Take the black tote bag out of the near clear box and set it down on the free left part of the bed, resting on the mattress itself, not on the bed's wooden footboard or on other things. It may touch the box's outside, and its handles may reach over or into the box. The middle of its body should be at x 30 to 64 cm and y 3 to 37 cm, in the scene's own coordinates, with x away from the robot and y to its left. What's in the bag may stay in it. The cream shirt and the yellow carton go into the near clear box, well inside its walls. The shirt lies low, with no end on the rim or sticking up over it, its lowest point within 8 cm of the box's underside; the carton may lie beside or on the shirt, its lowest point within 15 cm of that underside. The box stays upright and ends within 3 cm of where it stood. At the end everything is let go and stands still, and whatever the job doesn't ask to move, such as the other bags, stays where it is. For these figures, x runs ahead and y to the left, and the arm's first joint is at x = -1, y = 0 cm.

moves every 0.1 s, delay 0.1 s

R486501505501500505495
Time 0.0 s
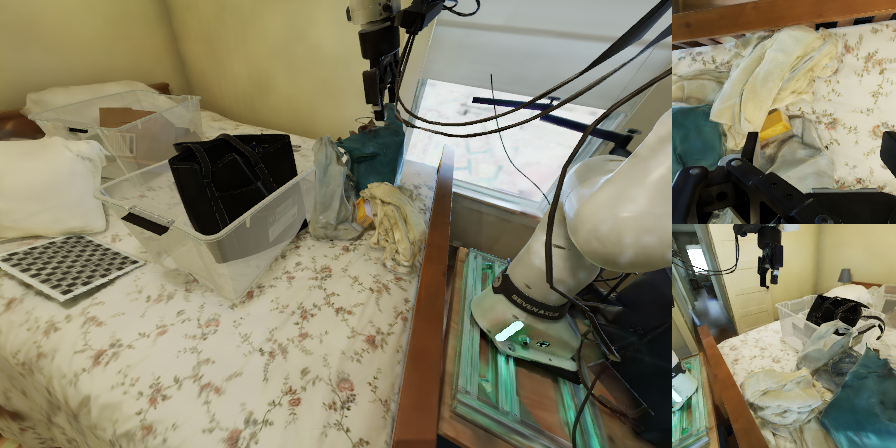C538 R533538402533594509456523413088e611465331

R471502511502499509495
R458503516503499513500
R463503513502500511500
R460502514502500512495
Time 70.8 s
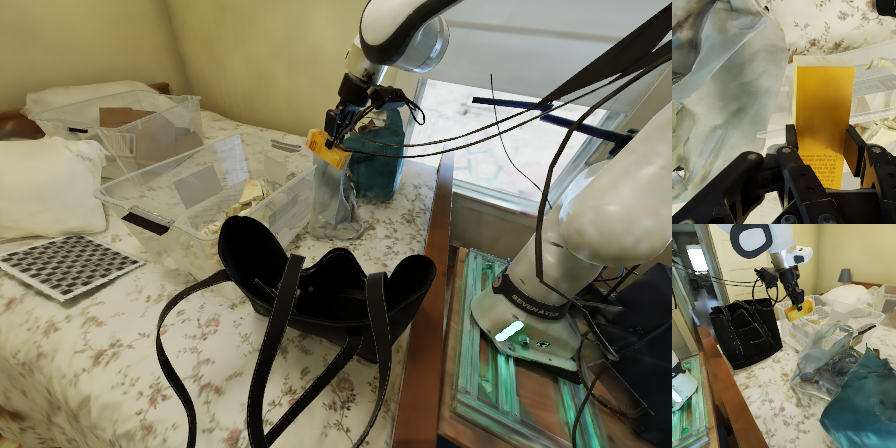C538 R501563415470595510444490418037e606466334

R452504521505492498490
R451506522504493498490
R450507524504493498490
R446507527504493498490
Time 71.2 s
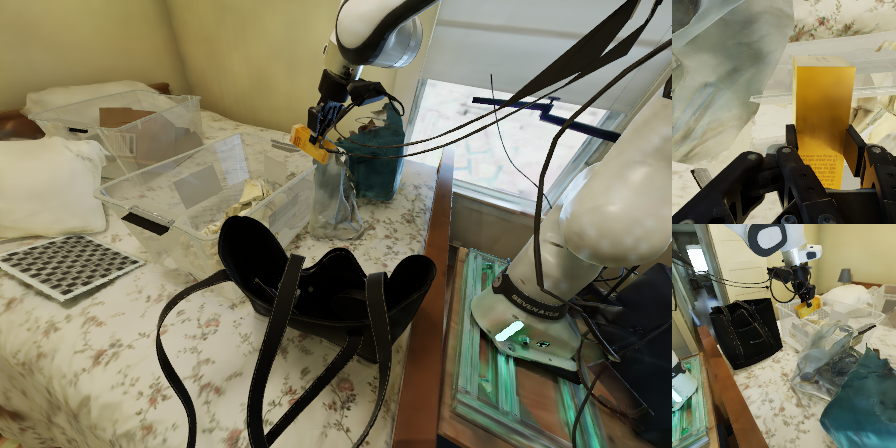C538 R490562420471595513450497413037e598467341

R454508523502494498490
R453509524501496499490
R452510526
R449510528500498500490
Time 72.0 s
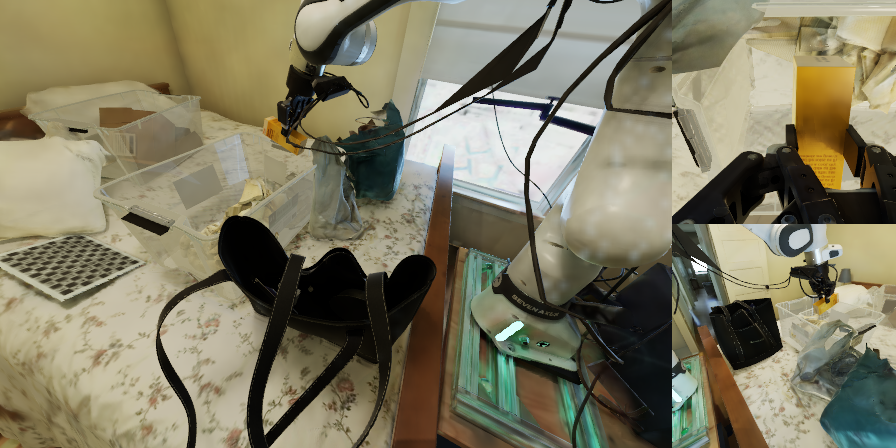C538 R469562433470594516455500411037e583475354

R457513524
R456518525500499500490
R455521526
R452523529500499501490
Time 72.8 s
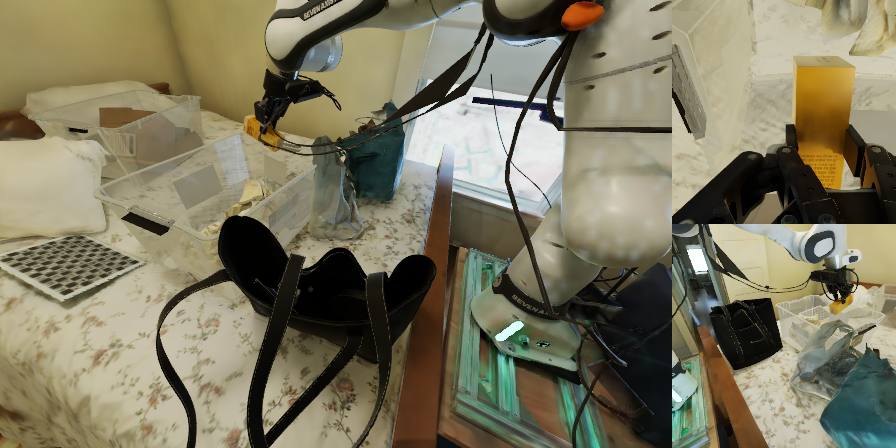C538 R450567446467593516455499411037e568488367

R466537517
R471543514500499497490
R475548511500499496490
R477553509500499496490
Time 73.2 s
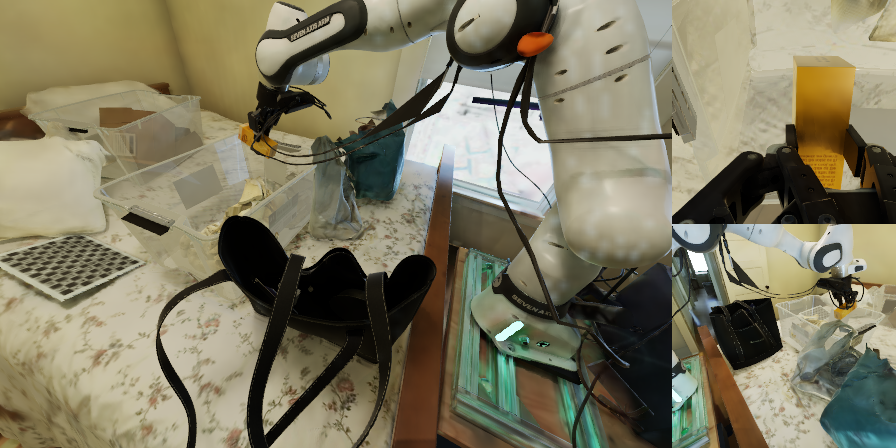C538 R444575451467593515455498411037e562497372

R480546507500499496490
R484548504500499496490
R487551502500499496490
R490556500501499496490
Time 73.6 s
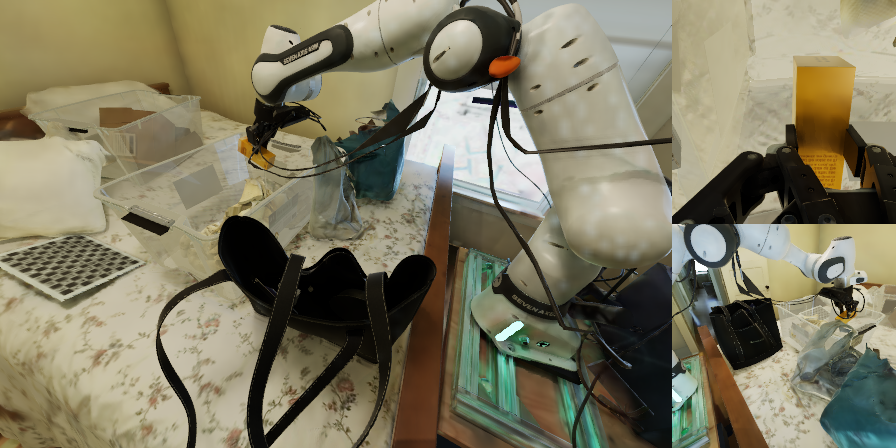C538 R440587453469594514455498411037e557506375

R491548500501499497490
R490549500501499497490
R489551501502499498490
R489556501502499498490
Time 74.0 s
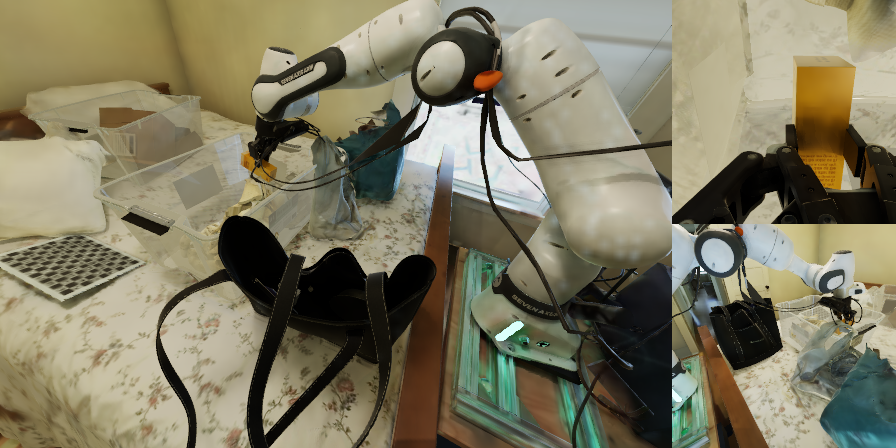C538 R441599453473595511455497411037e554512377

R489549501503499498490
R490551501503499498490
R490552501502499498490
R491554500502499498490
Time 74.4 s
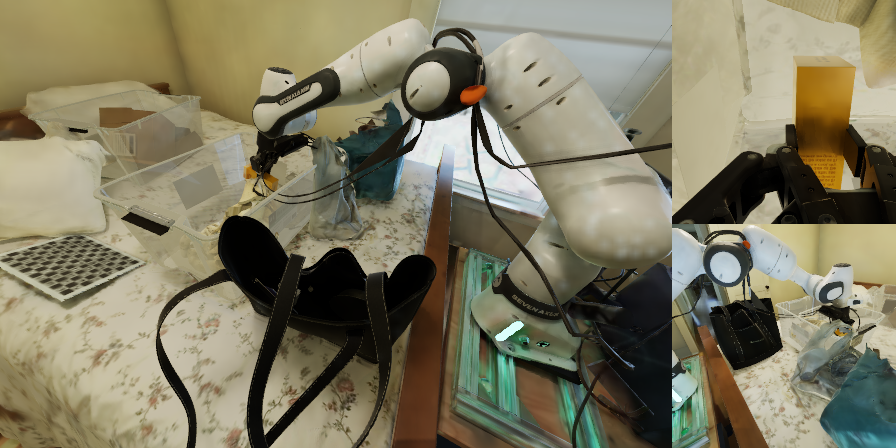C538 R441611453475596510454498411037e552518379

R491548501503499498490
R491546500503499499490
R491541500503498499490
R491537499503498499490
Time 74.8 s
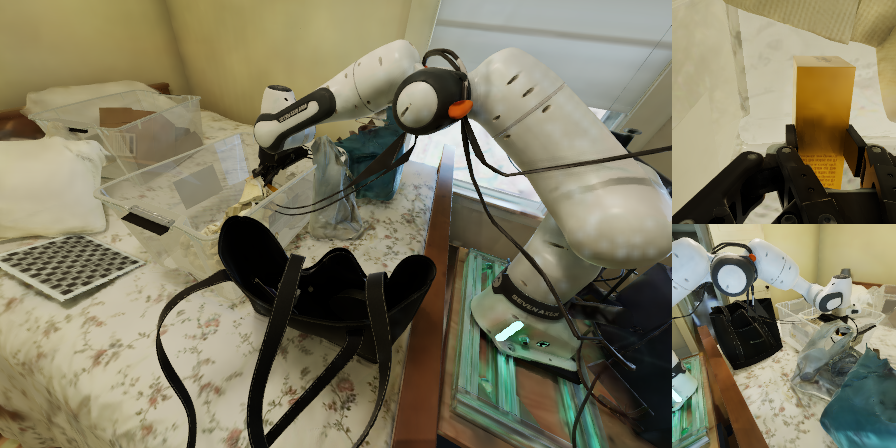C538 R442622453477597509454497411037e550525380

R491534500503498499490
R492531499503498499490
R492528499503498499490
R492526499503498499490
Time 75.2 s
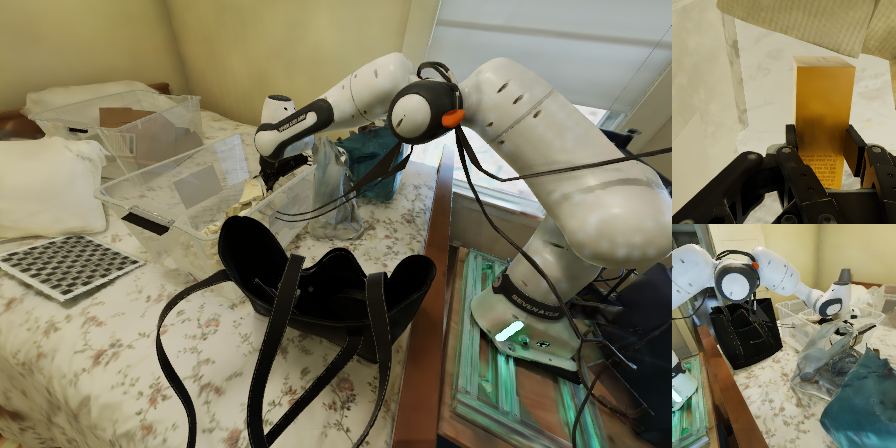C538 R442628453478597508454497411037e549529380

R492525499503498499490
R493525498503498499490
R493525498503498499490
R493522497503498499490
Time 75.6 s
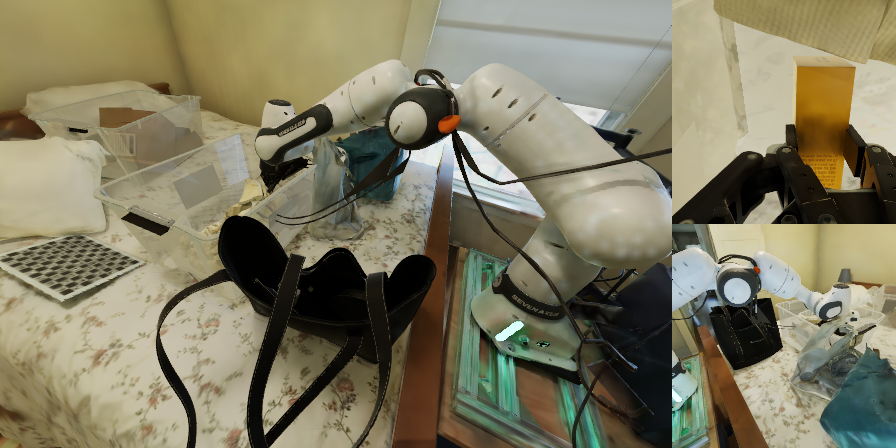C538 R442631453478597508454497411037e549532381

R493519497503498499490
R493517498504498499490
R493515498504498499490
R494515497503498499490
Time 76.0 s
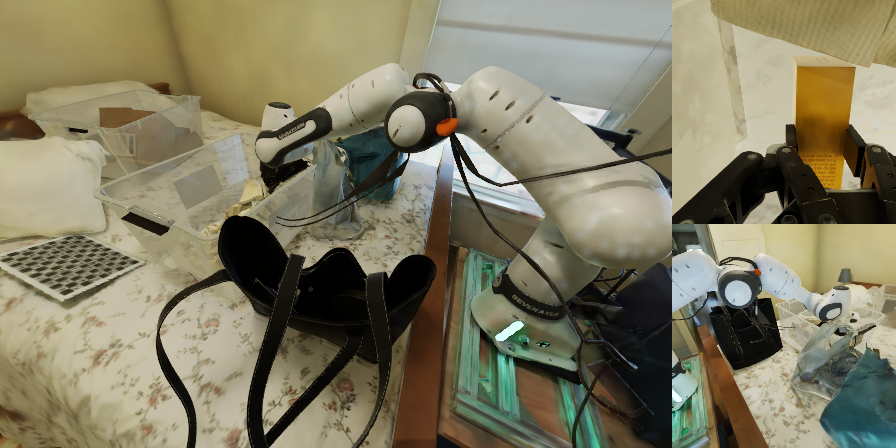C538 R442633453478597508454497411037e548533381

R494515497503498499490
R494514497503498499490
R495510499
R497505501
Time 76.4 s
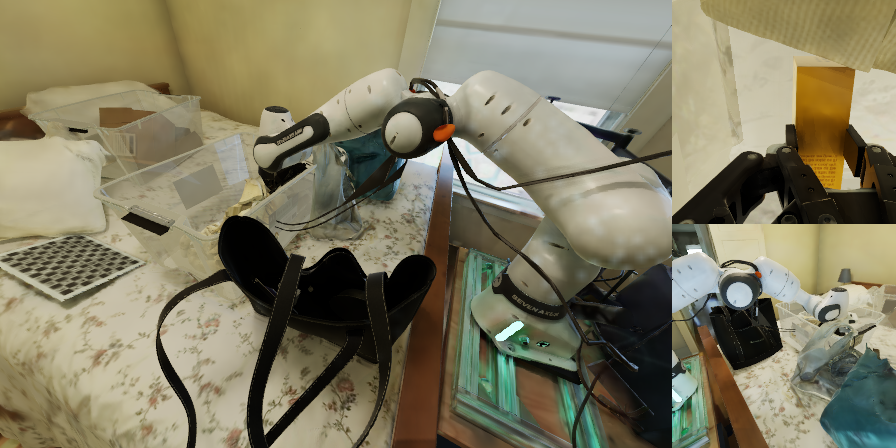C538 R441636452479597510455500410037e547535380

R499500502
R501498503
R502497502
R502498500
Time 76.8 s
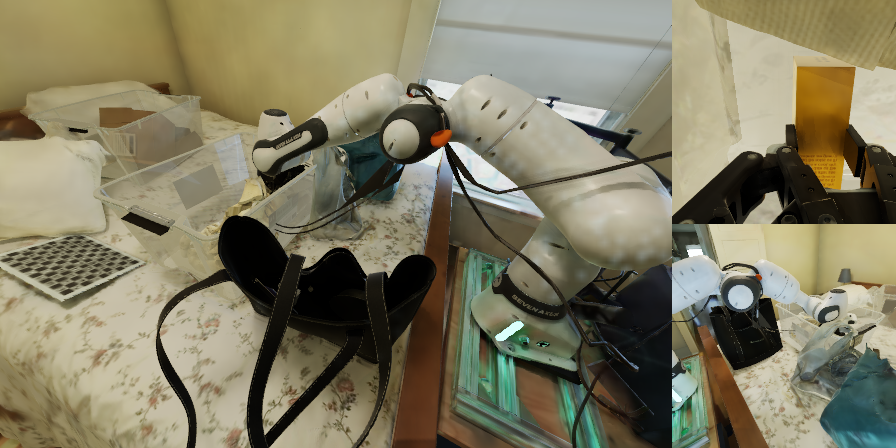C538 R440637452479597511456501410037e546537379

R502500499
R502500498
R502500498
R502500498
R502500498
R502500498
R502500498
R501498497499500500520
R501497497499500500520
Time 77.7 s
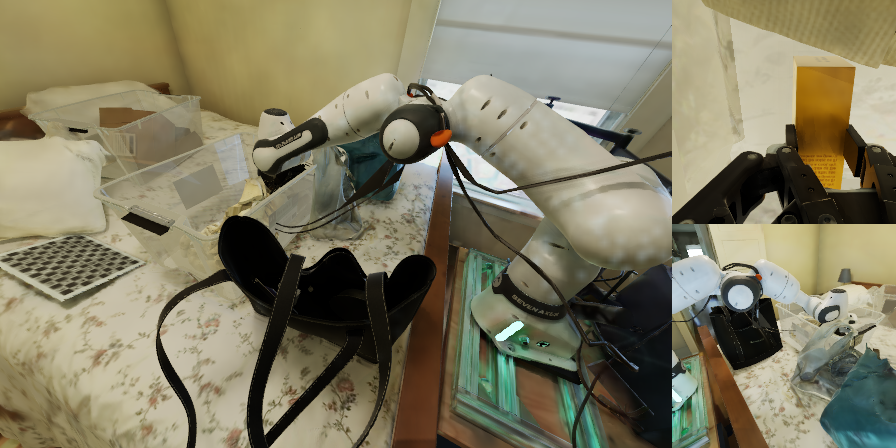C538 R440637453479597512456501410037e547537379

R501491498499500500520
R502487498499500500512
R502465499
R503445498
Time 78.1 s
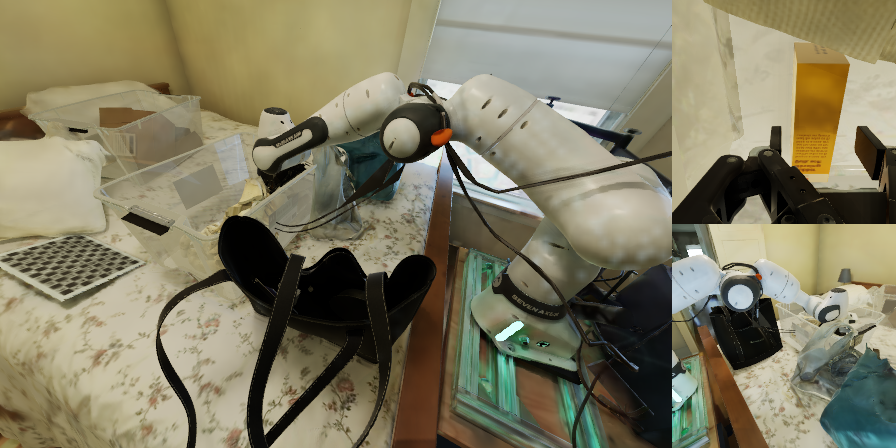C538 R439635453478597512455501410057e547536379

R506430495
R509422492
R514422487497500496500
R518425483497500495500
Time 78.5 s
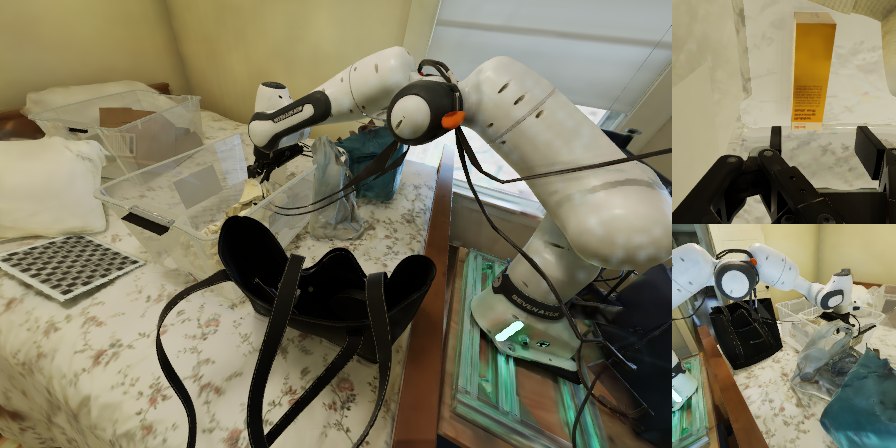C538 R438616454477596512455501410057e549526378

R521428479496500494500
R523430477496500493500
R524431476496500493500
R524432476497500493500
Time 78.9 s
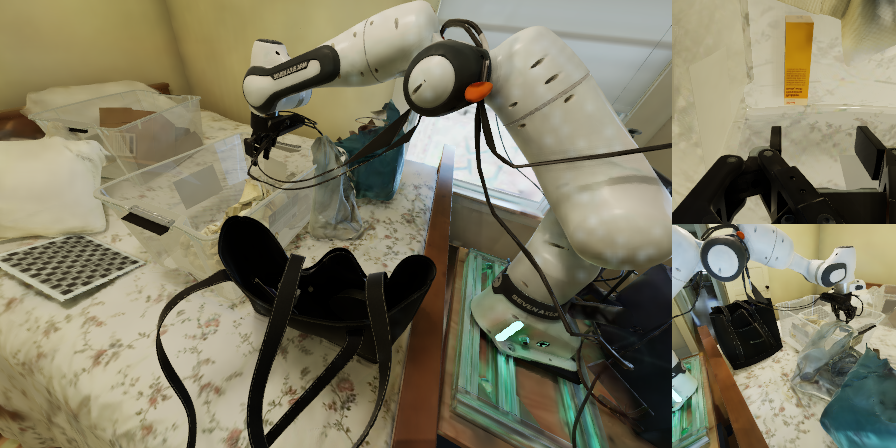C538 R441593451480598510456500410057e552513376

R524432475497500493500
R523432475497500493500
R517453481498500495500
R510474487498500496500
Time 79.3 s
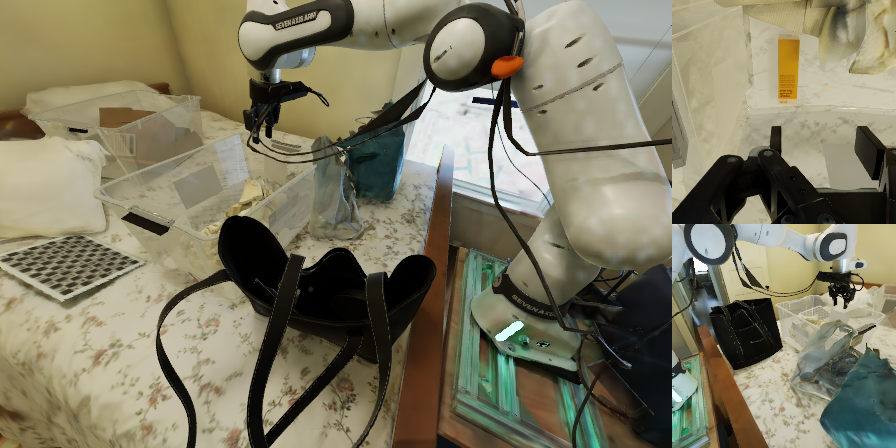C538 R447572445485599507456500410057e556504372

R505492492
R502502495
R500503497
R499503497
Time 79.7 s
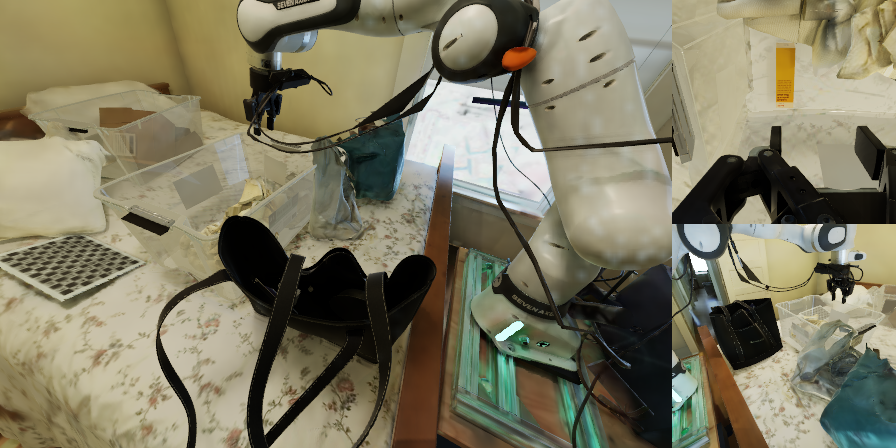C538 R449567443487599506456500410057e557501371

R499502498
R498501499
hold
R499499502
